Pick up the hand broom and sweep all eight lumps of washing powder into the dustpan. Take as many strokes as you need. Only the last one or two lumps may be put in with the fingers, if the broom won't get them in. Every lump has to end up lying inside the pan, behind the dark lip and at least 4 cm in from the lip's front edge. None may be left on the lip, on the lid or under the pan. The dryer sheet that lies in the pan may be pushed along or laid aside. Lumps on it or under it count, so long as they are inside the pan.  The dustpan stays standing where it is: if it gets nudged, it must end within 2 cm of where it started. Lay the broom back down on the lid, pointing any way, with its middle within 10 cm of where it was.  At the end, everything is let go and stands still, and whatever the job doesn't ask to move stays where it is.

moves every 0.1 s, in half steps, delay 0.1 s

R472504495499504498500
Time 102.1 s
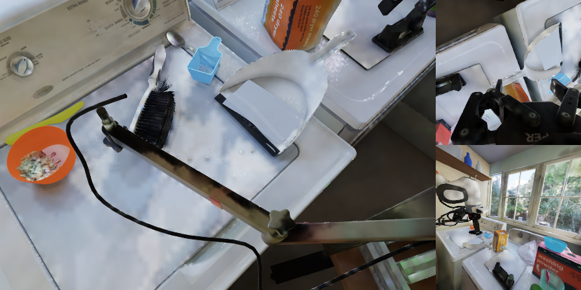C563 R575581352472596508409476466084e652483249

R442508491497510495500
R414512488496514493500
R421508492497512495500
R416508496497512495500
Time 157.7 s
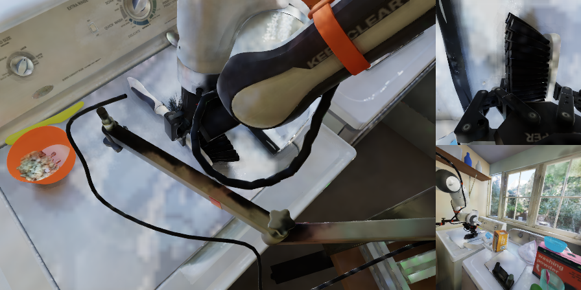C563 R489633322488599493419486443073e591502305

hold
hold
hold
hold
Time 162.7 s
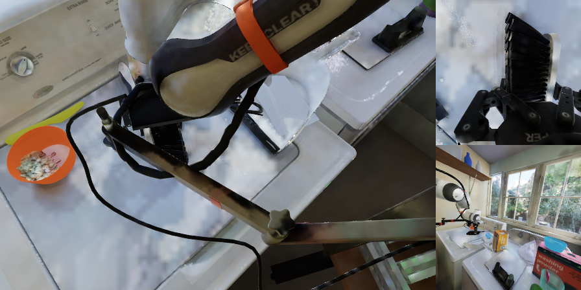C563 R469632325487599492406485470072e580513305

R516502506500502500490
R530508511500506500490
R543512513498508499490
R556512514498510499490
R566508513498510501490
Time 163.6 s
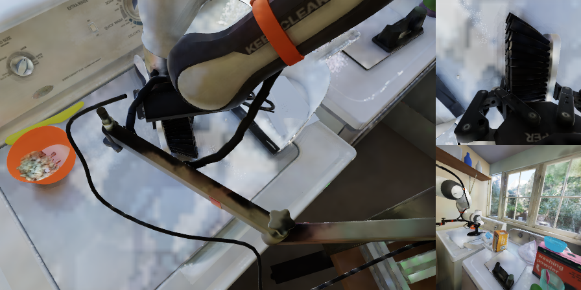C563 R476633330487599494404486476072e583510305

R554500494
R547498491
R544496492
R542500493
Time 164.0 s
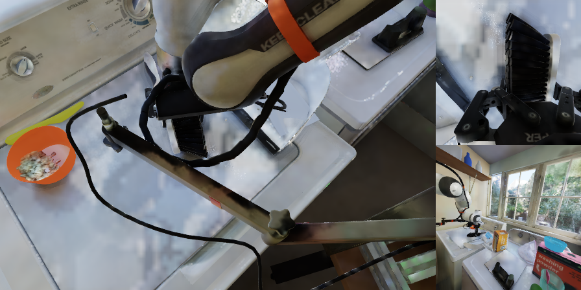C563 R481633330488599494404487477072e585507305

R542498495
R542498495
R538498494
R531502492
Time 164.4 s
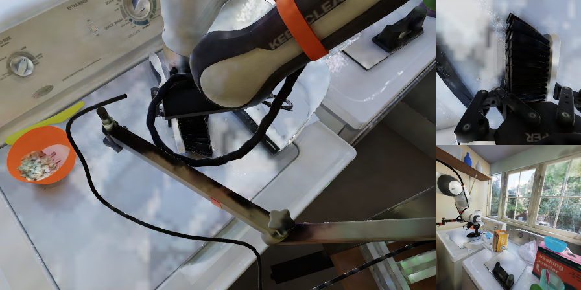C563 R483633331488599494403487477072e586506305

R527500491
R522500490497498505490
R500500500500500500490
hold
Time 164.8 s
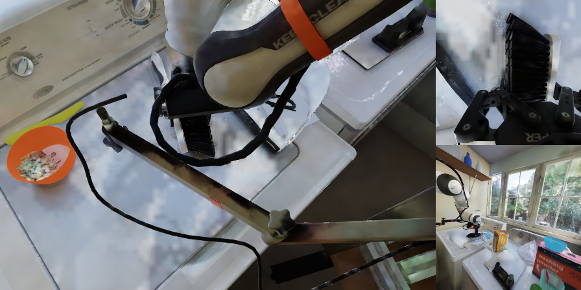C563 R484633331488599494403487478072e587505305

hold
hold
hold
hold
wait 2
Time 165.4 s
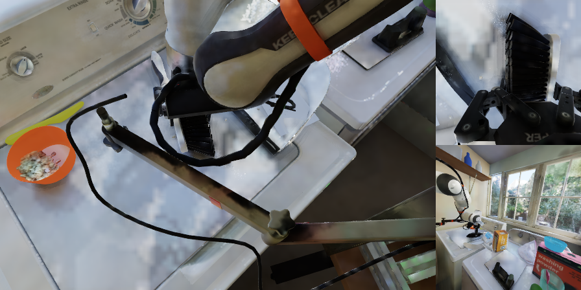C563 R484633331488599494403487477072e587505305

hold
hold
R499480496
R499462496500496500490
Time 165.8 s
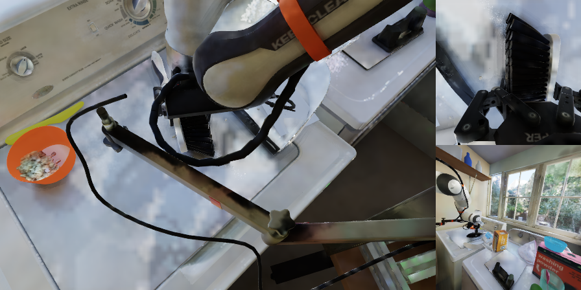C563 R484633331488599494403487478072e587505305

R529462500499482498490
R561466504499470496490
R569476504499472496490
R580484505499472496490
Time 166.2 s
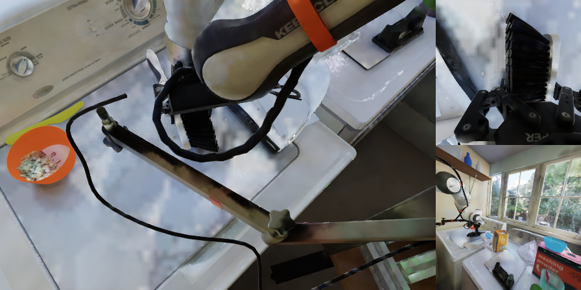C563 R486630332489599493405488470072e589503304

R579488500499474496490
R574488497499476496490
R565488495499478498490
R556486493499482498490
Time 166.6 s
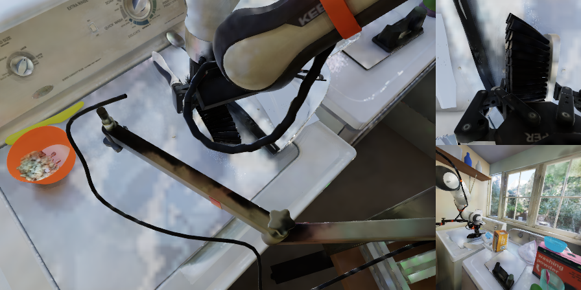C563 R495630334492599492410490458072e593500305

R548488493498484501490
R540492493498488501490
R536494495498490501490
R532498496500490500490
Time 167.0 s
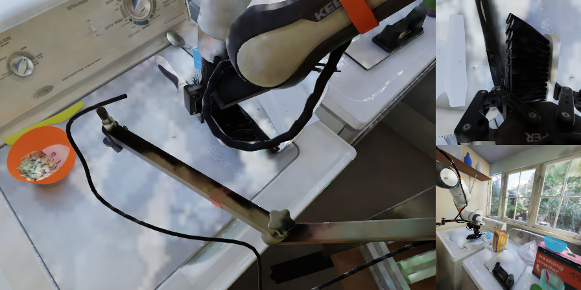C563 R500630334494599491413490452072e595498305

R529498494500490500490
R528496495501492502490
R522492496501494502490
R516490498
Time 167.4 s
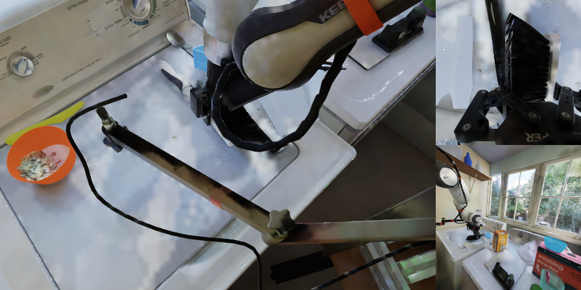C563 R503632333495599491414491449072e596498305

R512488499
R510488497
R510488497
R510488497
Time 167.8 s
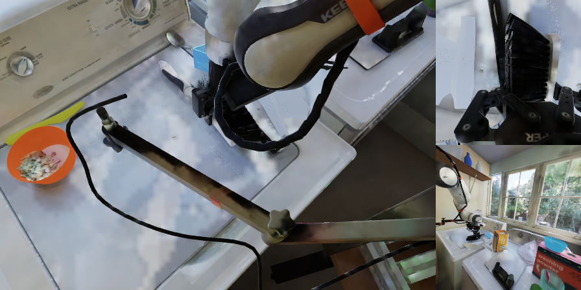C563 R503632333495599490415491448072e596498305

R510490499
R506494500
R504498501
hold
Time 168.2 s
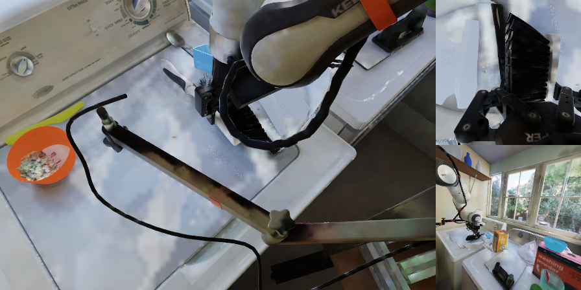C563 R504630333494599490415490448072e598496305

hold
hold
R497502503
R497502503
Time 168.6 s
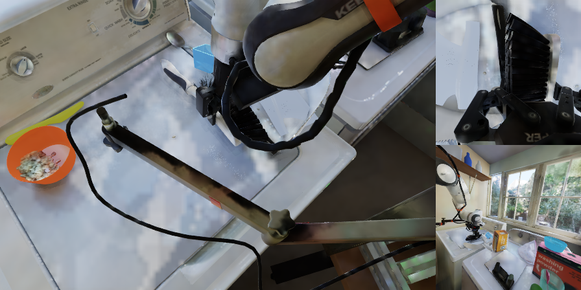C563 R505630333494599491415490448072e598496304

hold
hold
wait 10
R498504501
R500506500
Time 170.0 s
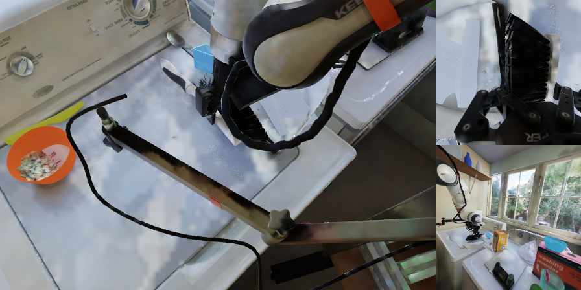C563 R504630333494599491416490447072e598496305

R500508500
R500508500
R500508500
R500508500
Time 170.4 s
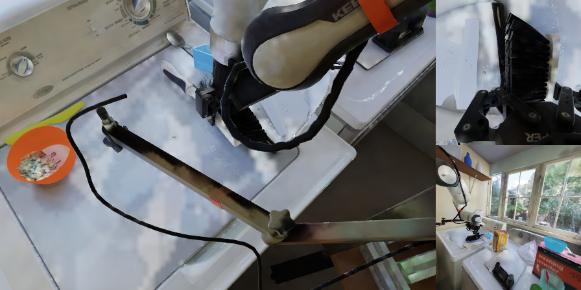C563 R505631333494599491416490447072e598497305

R498508501
R499506502
R499506502
R501508502
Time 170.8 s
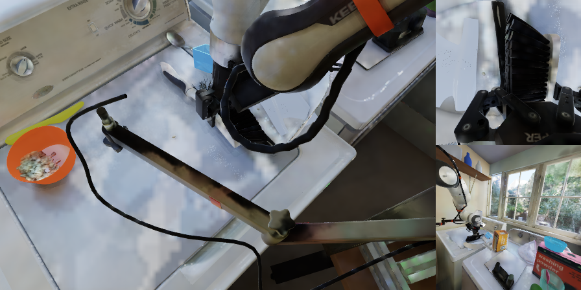C563 R504632333494599490416490447072e597497305

R500500500
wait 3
R500502500
hold
R499502496
R498502494
R495502491
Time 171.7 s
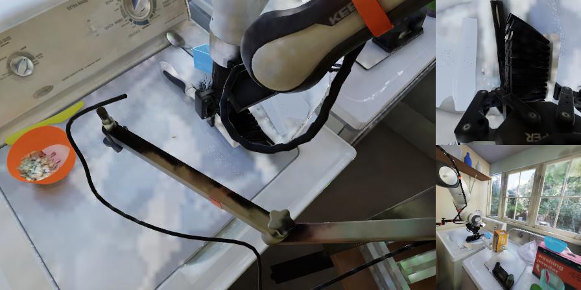C563 R504632333494599491415490448072e597497305

R495502491
R495502491
R494502493
R497502495
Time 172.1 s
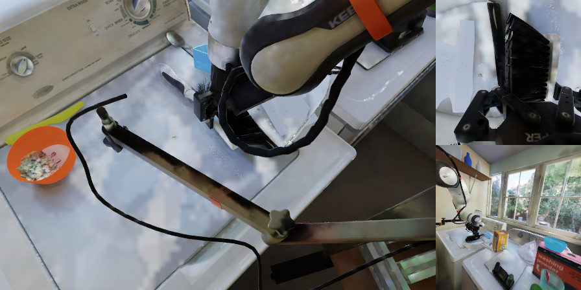C563 R504632332494599491415490448072e597497305

hold
hold
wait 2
R492496502497498505490
R486494502496498509490
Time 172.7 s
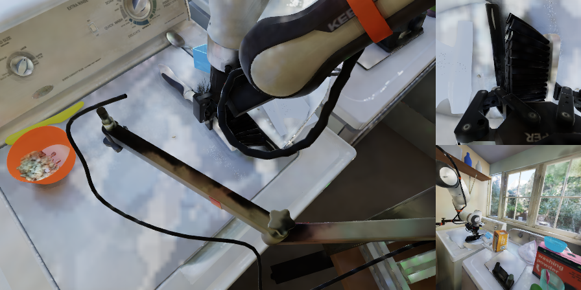C563 R503633331494599491415490448072e597498305

R482492503493496512490
R485494500491496513490
R484496496490496511490
R485500490490496511490
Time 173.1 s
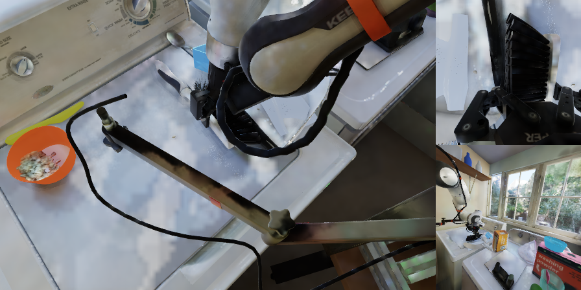C563 R501632332490599491416487448072e597498305

R486500487492496508490
R491500488491496506490
R494498491493496504490
R496496493493498504490
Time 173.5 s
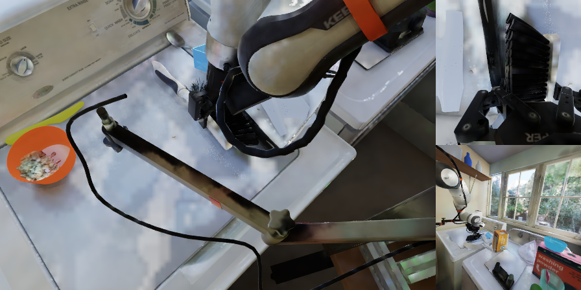C563 R500633332488599490416485447072e596498306

R494496493493498504490
R496496493493498504490
R497496497495496503490
hold
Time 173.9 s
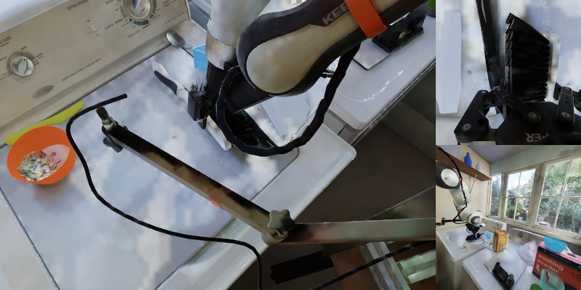C563 R499632331487598488417483447072e597498307

hold
hold
hold
R499502498
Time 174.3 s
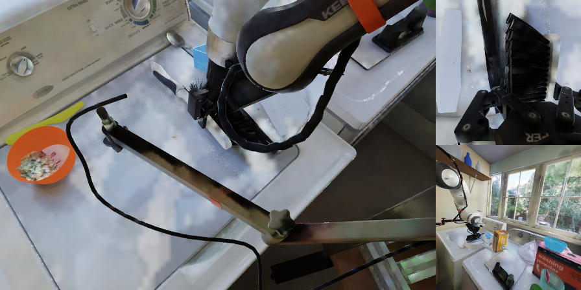C563 R499632331486598487418481447072e597498307

R499506498
R500508500
R500510500
R500510500
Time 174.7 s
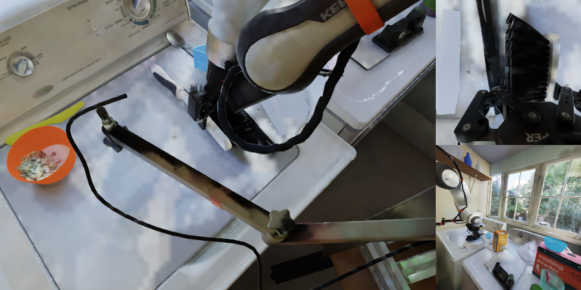C563 R499633331486598486418481447072e597499307

R501512502
R500500500
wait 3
R497500497
R492502494
R489500489
R484500488
R484502488
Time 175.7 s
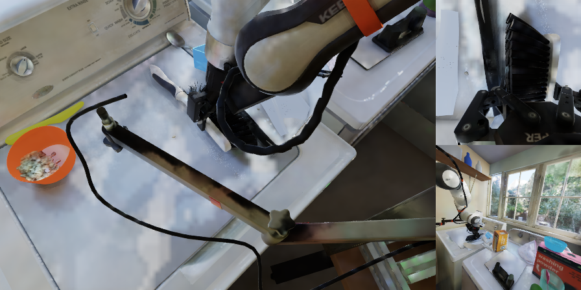C563 R498633330486598486418481446072e596499308

R484502488
R484502488
R487502489
R490504492
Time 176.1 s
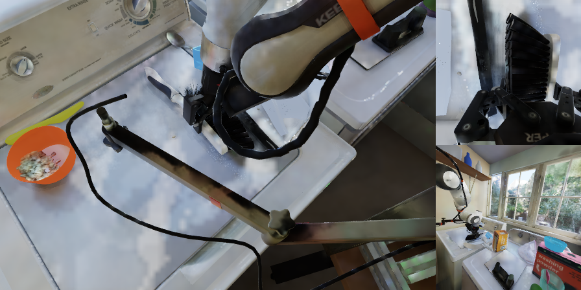C563 R496632329486598486419480445072e596499307

R495504495
R498504499
hold
hold
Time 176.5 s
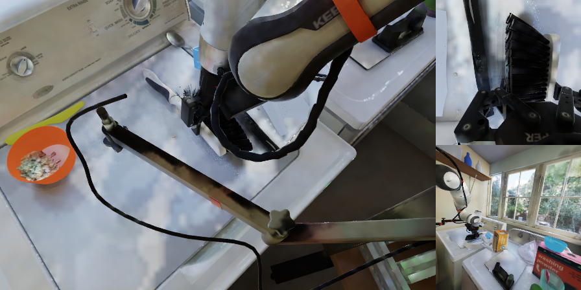C563 R496633328486598486419480445072e595500307

hold
hold
hold
R503502503
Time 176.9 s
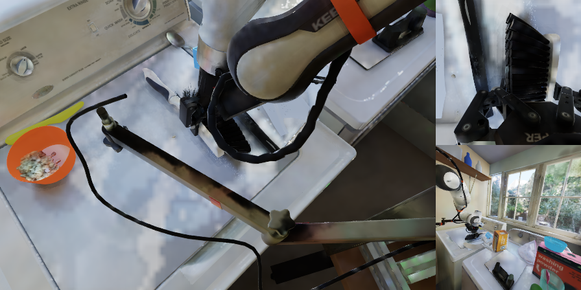C563 R495633327486598486418480447072e595500307

R503502503
R503502503
R503502503
hold
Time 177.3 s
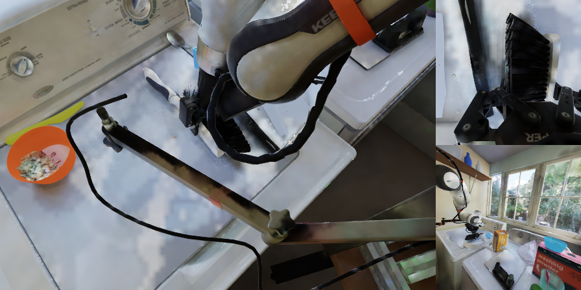C563 R495633328486598487418481447072e595500307

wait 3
R495484497
R490466494
R462466491500516494490
R437468490501528489490
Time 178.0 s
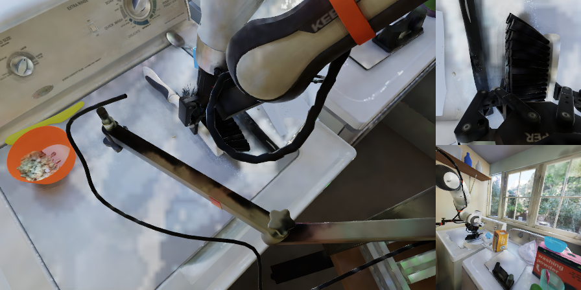C563 R494632328486598487417481447072e594500306

R416474487503538487490
R401486487505542486490
R398496490504544484490
R401502495505542486490
